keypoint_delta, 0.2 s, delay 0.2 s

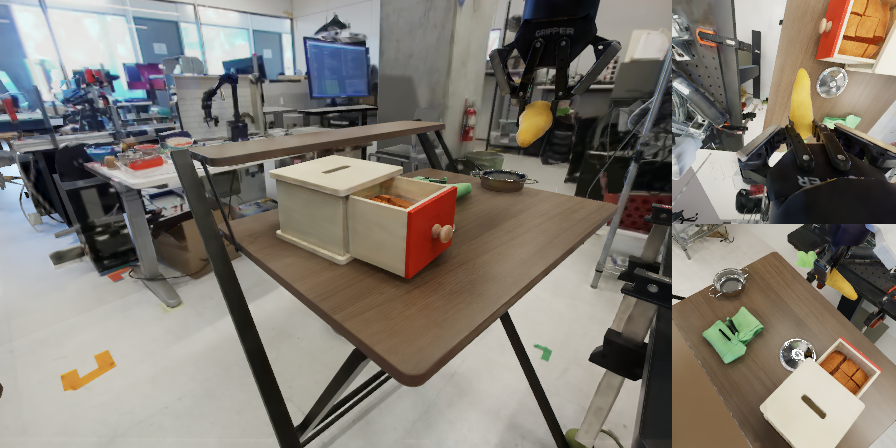R 271 48 465, 7 99 13, -81 -2 59, 32. Camera 229, -1 39 92, 100 3 0

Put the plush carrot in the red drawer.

R409511490497493532550495498
